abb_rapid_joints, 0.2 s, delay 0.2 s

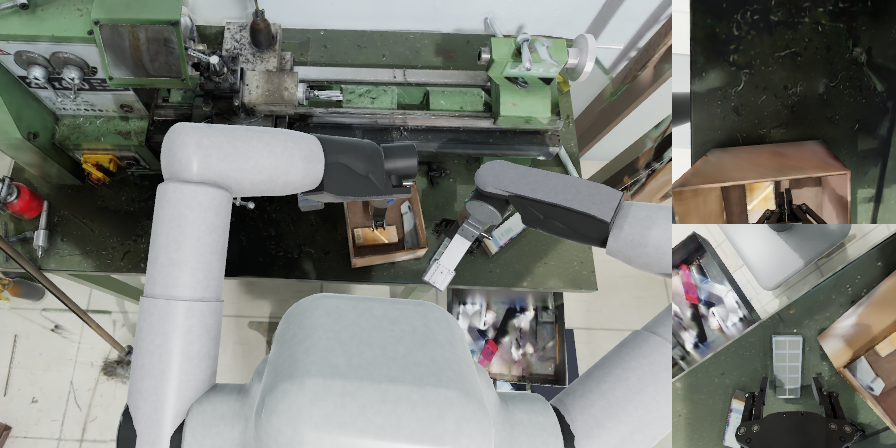R joints 101 51 -127 -112 -1 3 62, 332 -193 43, 0 0 -100, 56 83 0, 54. L joints -101 -3 129 -77 92 -54 19, 382 -31 34, 0 0 -100, 99 12 0, 0. Camera 61 39 971, 31 1 -95, 4 -100 0
T_ROB_R: MoveAbsJ [101.4,51.0,-127.2,-112.4,-0.6,3.3,61.5], vmax, fine, tool0;
T_ROB_R: g_MoveTo 54.3;
T_ROB_L: MoveAbsJ [-101.0,-2.8,128.7,-77.4,91.5,-53.6,19.4], vmax, fine, tool0;
T_ROB_L: g_MoveTo 0.0;

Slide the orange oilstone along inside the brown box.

T_ROB_R: g_MoveTo 54.0;
T_ROB_L: MoveAbsJ [-98.5,-3.4,129.5,-75.9,92.1,-52.6,18.3], vmax, fine, tool0;
